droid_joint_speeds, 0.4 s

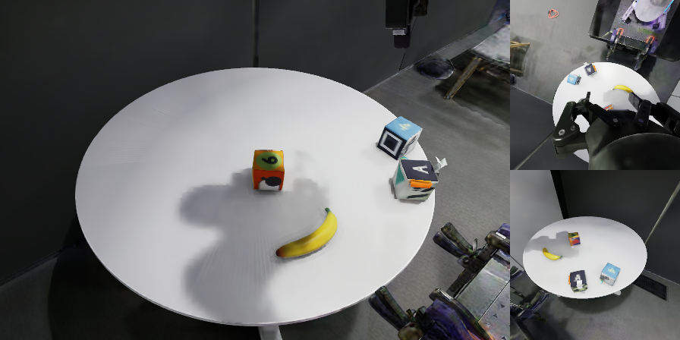R joints 0 -8 1 -121 -15 102 -11, 469 -50 456, -16 -26 -95, -32 92 -20, 84. Camera 215 473 679, 55 -45 -70, -64 -77 1

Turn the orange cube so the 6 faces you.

[0.04, 0.40, 0.02, 0.30, -0.05, -0.04, 0.01, 0.00]
